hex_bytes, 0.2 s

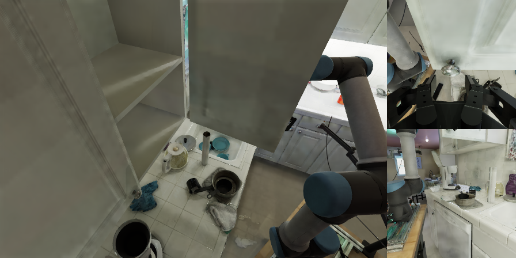R 309 576 532, -32 74 -58, -88 -1 48, 45. Camera 1096, 0 72 69, 100 0 0

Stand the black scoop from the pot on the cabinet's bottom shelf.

6838A19667928158A976B
